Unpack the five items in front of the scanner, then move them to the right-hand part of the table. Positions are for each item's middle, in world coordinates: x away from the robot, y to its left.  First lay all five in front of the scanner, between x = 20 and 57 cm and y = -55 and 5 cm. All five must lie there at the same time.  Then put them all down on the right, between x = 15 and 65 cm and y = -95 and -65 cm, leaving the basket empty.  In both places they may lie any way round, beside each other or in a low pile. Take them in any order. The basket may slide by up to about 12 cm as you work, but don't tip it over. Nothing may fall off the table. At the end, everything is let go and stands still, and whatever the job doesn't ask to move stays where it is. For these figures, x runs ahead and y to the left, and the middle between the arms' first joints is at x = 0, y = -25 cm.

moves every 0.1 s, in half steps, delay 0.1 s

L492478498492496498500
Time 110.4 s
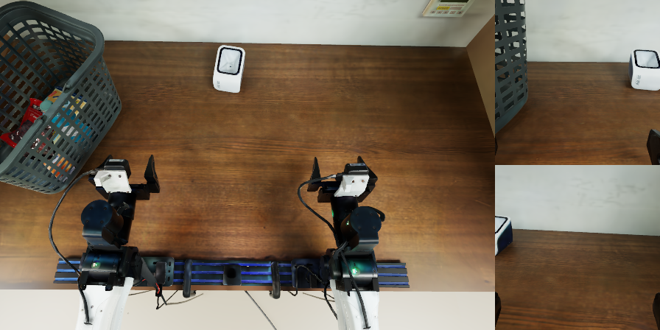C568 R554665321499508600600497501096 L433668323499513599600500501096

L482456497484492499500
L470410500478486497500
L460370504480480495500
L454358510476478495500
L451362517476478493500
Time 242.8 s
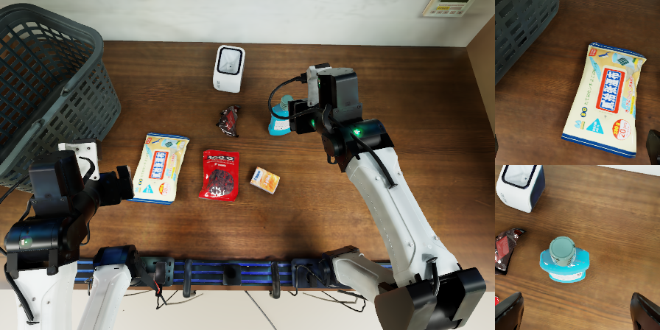C568 R535651349487570571598499519066 L425655307488574566599502516095

R472590544466498496500 L495456484514500501500
R474592541466498496500 L495458486516500501500
R476596539466500494500 L495458484516500501500
R474596541464498494500 L495460484514500501500
R474596537466498494500 L499460486514500501500
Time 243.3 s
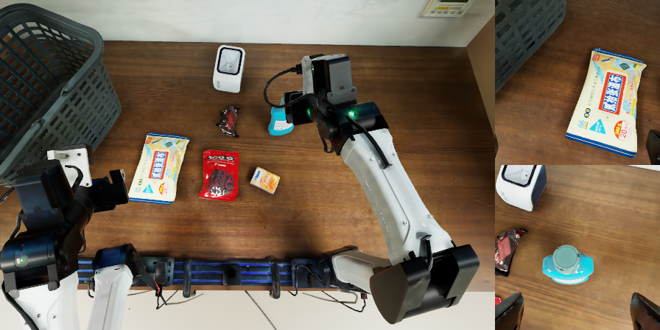C568 R532651353487574566598499520066 L423652304487571569598501519095

R478596535468500496500 L502464492512502503500
R480598529470500496500 L502468494510502503500
R483598527470500496500 L500470496510500503500
R483598525470500496500 L500470496508500502500
R483598525470498496500 L500472496508500502500
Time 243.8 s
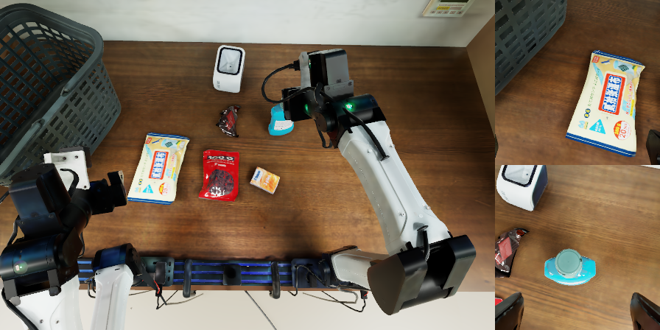C568 R532651354487574566598500520066 L424651304487570570598500518095

R483598525470498496500 L500470496508500502500
R483594523472498495500 L500478496508500502500
R487584519476500495500 L500488496
R491570515480500495500 L500494498
R495556510484500495500
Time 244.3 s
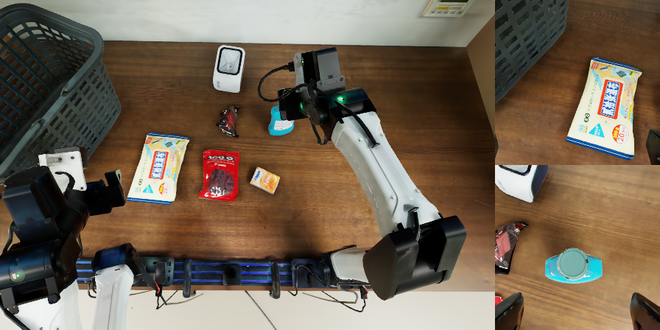C568 R530658356487579560598501520066 L424648303486567573598500518095

R498544508488500497500
R500530504492500496500
R500516502
R502508502
R502504500
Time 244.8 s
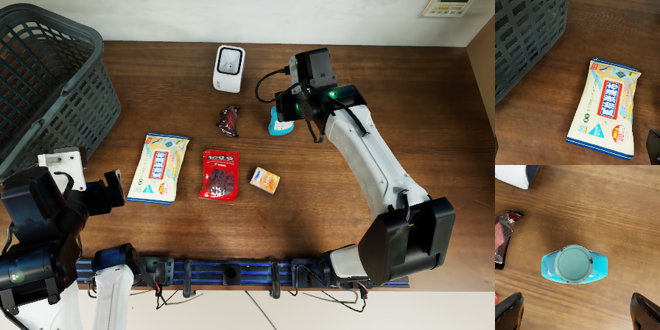C568 R530663357488582556598500520066 L424648303487567573598500518095

hold
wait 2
R497520512
R493534520
R491542524
R497534510
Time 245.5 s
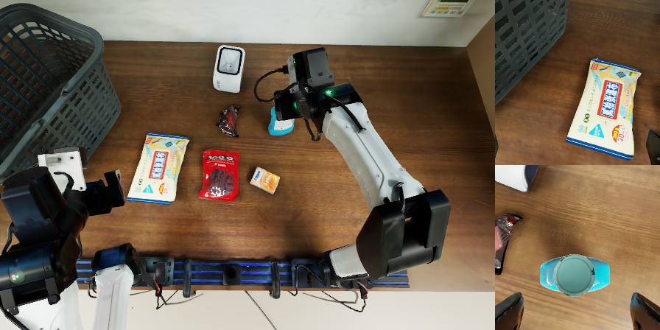C568 R529665360488582556598500520066 L424648303487567573598500518095

R498534506
R498534506
R498540504
R498542500
R500540498
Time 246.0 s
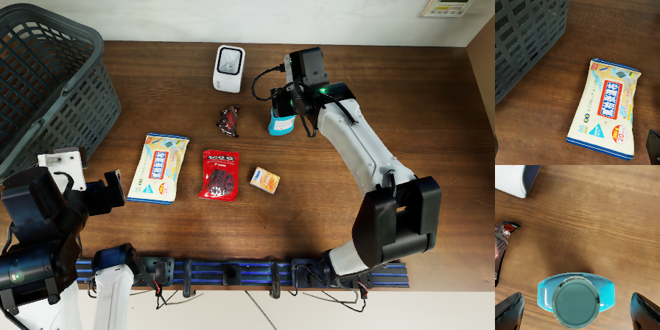C568 R528668364488581557598500520066 L424648303486567573598500518095

R500540496
R500542496
R500540494
R502536492
R501530488
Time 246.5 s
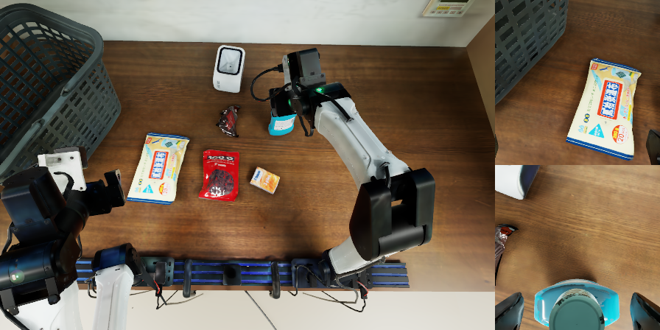C568 R527671365488581557598500520066 L424648303486567573598500518095

R501528488
R503526488
R503526488
R503520490
R502512494
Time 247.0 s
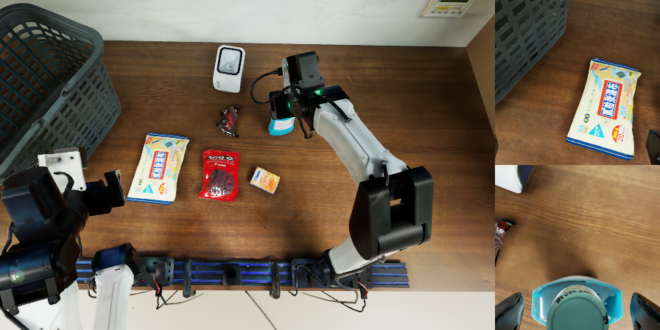C568 R527673364488582556598500521066 L424648303486567573598500518095

R500506498
hold
hold
hold
R500500500500500500460
R500500500500500500460
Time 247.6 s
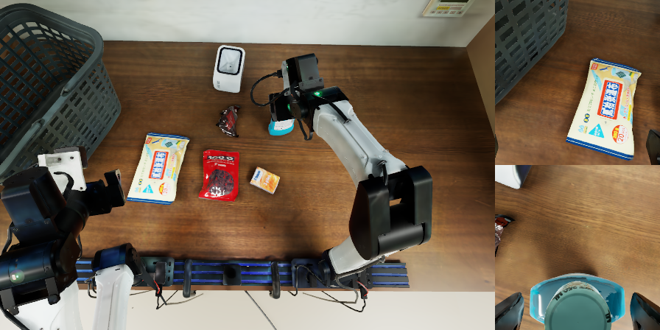C568 R527674364488583555598500521055 L424648303487567573598500518095

R500500500500500500460
R500500500500500500468
R500500500500500500469
R500500500500500500469
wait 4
R504474502500504502490
R508450502500510502490
R535442512500516502490
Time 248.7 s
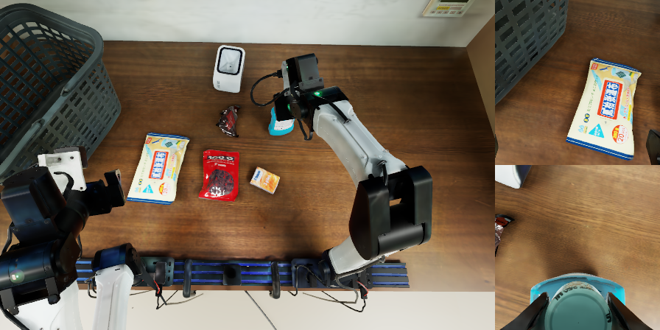C568 R527674363489583554598500520033 L424648303487567573598500518095

R560436531506522504490
R579430548512526503490
R571430546514522503490
R570436542514520501490
R576440540512520501490
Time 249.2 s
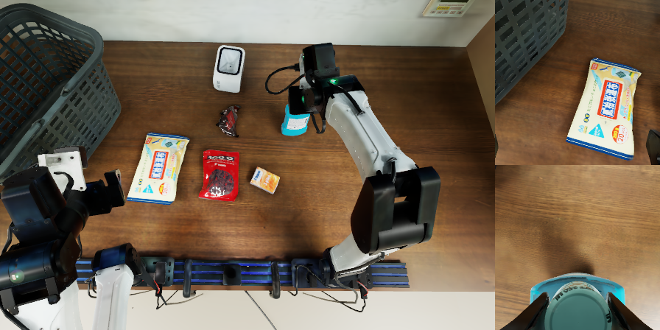C568 R538671364495586550600501509033 L424648303487567573598500518095

R588442543512522501490
R574444538514516501490
R572444536514514499490
R576446536512514499490
R590444539514516499490
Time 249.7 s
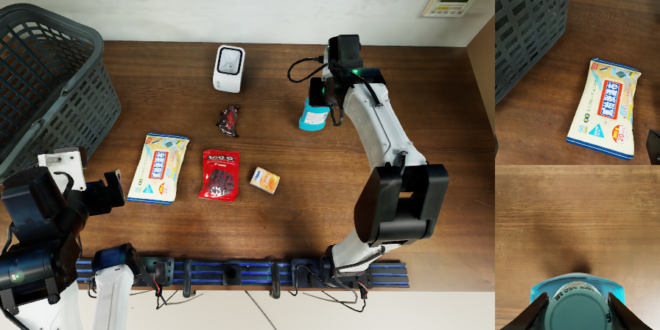C568 R552670368502587550600500496033 L424648303487567573598500518095

R574446534514512499490
R574448530514510497490
R576448530514510497490
R590448531512514497490
R576448528512512497490
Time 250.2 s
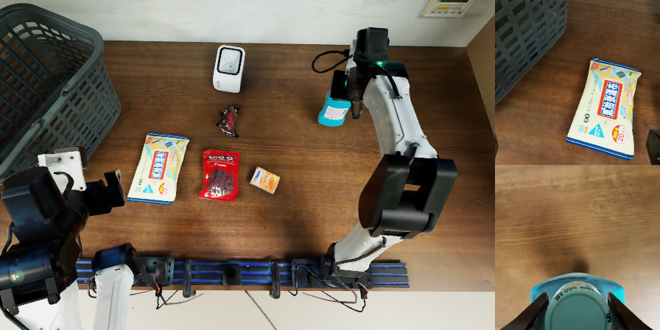C568 R567669371508587549599499485033 L424648303487567573598500518095

R576448528514510497490
R579448526514510497490
R594448527514512497490
R579450522514510497490
R577450522514510497490
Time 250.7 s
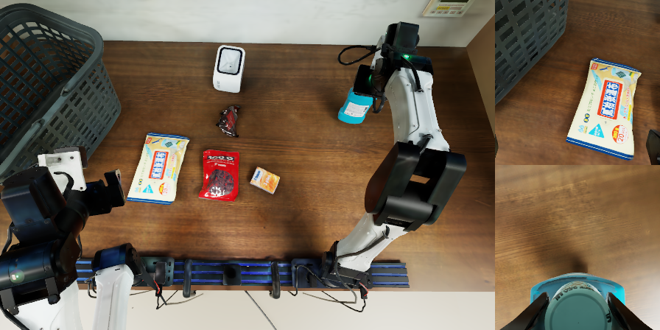C568 R583669374513587548597499475032 L424648303487567573598500518095

R581450522514510497490
R593448523516512495490
R581450518514510495490
R581450516514510495490
R583450518516510495490
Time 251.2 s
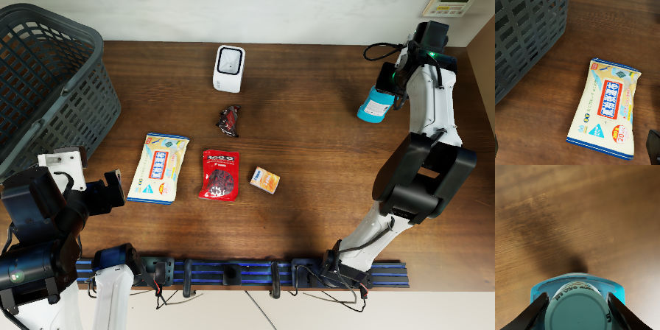C568 R598669375518586547594499466032 L424648303487567573598500518095

R595450517516514493490
R581450514514510493490
R583450514514510493490
R587452511514512493490
R601454511516514493490
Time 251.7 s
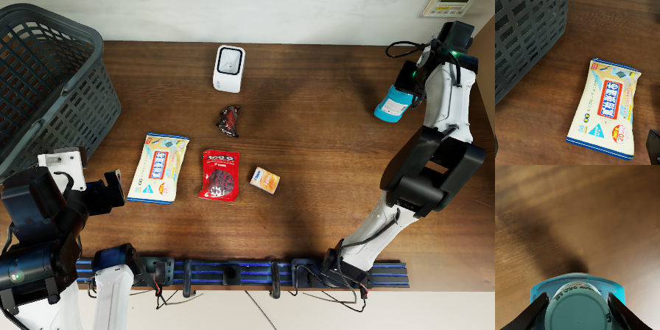C568 R613670376523585547590499457032 L424648303487567573598500518095

R584456506514512493490
R584458506514512493490
R585460508514512493490
R589460507516512491490
R582460504514512493490
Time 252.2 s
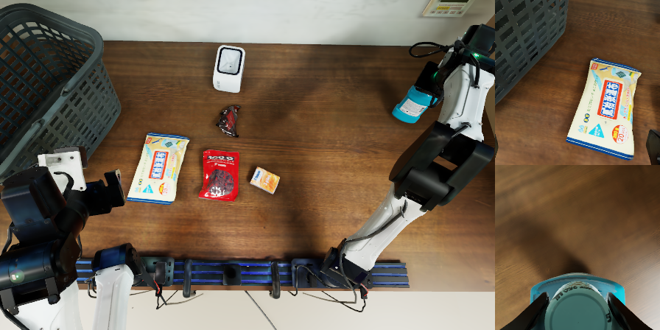C568 R627672376528585545586499449032 L424648303487567573598500518095

R568466504512512493490
R553468509512510493490
R540470508512510495490
R538476506510510495490
R540480504510510495490
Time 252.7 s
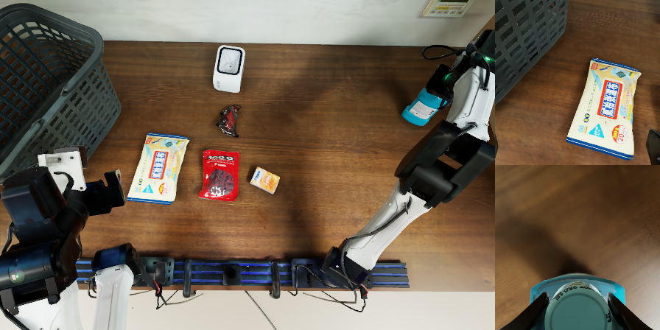C568 R635675376530585544583500444032 L424648303487567573598500518095

R540484504508510496490
R540488502506510498490
R540494500506510498490
R540498496504512498490
R536498494502510498490
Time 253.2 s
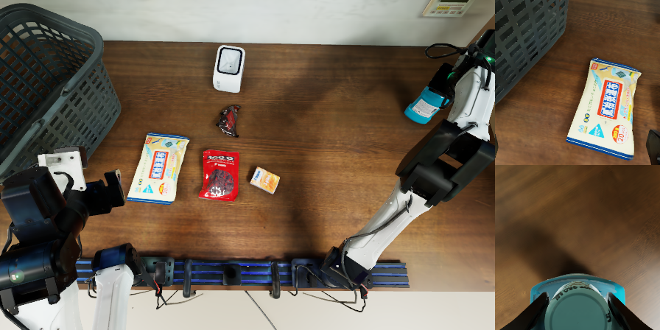C568 R637675377531584545582501442032 L424648303487567573598500518095

R534498494502508498490
R532498492502508498490
R532498492502508498490
R532498492502508498490
R532498492500508498490
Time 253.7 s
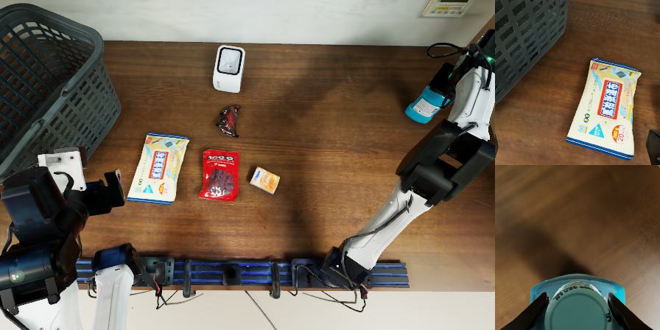C568 R638675377532583545581501441032 L424648303487567573598500518095

R526498493500506498490
R518498493
R508498494
R504498496
R502498496
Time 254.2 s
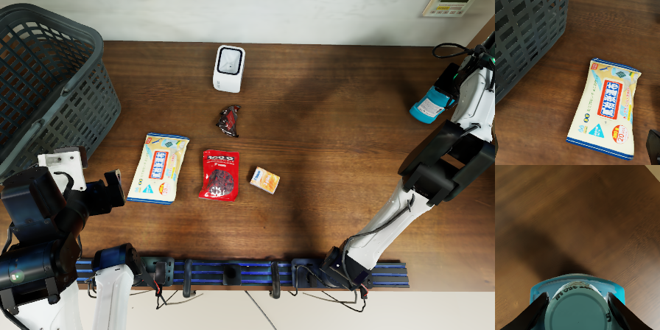C568 R641675377533583545579501439032 L424648303487567573598500518095

R502498496
hold
hold
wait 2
R500498500500500500534
R500498500500500500534
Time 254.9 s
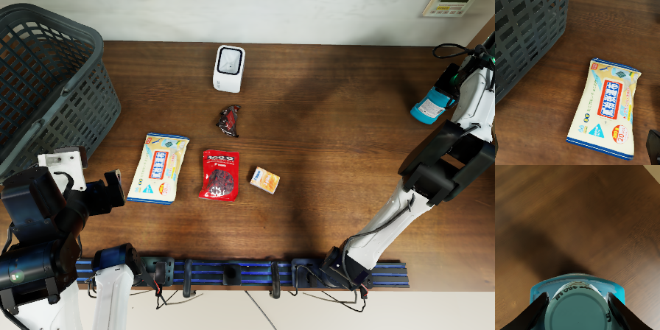C568 R641675376534583544579501439035 L424648303487567573598500518095

R500498502502498500527
R492496508
R489496513
R487496511
R488498509
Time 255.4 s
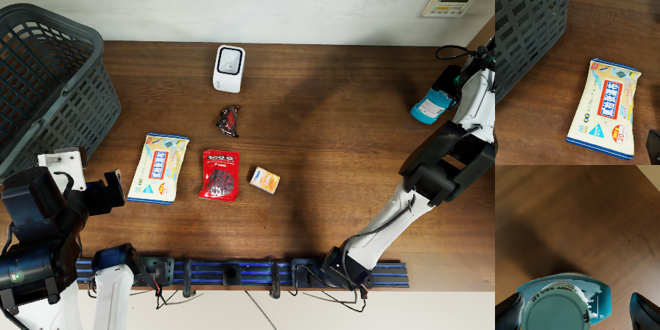C568 R643675375535583543578499437065 L424648303487567573598500518095

R490498507
R490500503
R492500500
R494500498
R496498498
